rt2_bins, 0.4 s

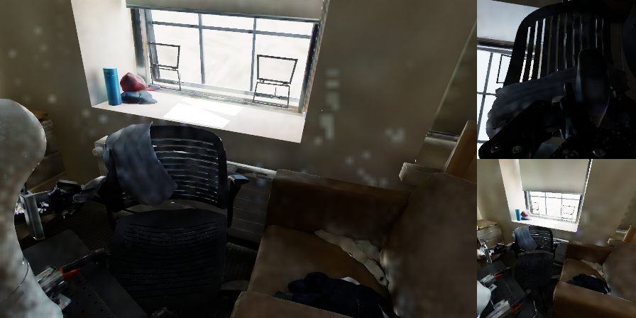R 311 413 244, 97 -25 -6, -9 -11 -99, 32. Camera 17 -418 807, 71 53 -47, 62 -78 7

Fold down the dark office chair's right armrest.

0 91 137 135 118 138 128 59
